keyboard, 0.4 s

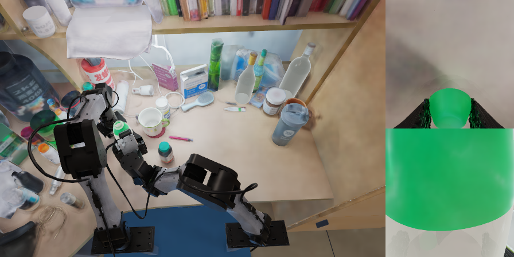R -256 749 412, -45 9 89, 89 -2 46, 60. L -324 852 475, -1 100 -1, 71 1 71, 34. Camera 897, -1 86 51, 100 1 0

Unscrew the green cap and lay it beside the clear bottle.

R> a1 f9 s1 x20 L> f10 x16
